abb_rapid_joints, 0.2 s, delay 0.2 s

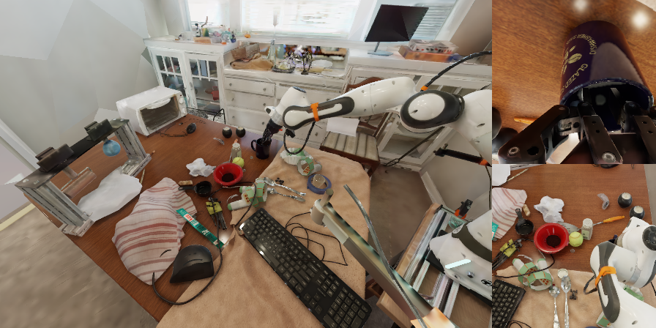R joints -12 65 32 -62 -15 141 -40, 844 147 77, 30 32 -90, -74 68 0, 26. Camera 255 718 677, 58 -45 -68, -62 -79 0
MoveAbsJ [-12.4,65.1,31.6,-61.5,-15.4,141.0,-40.3], vmax, fine, tool0;
g_MoveTo 25.7;

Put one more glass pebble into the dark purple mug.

MoveAbsJ [-11.1,54.0,26.4,-70.2,-15.7,139.9,-20.5], vmax, fine, tool0;
g_MoveTo 28.4;
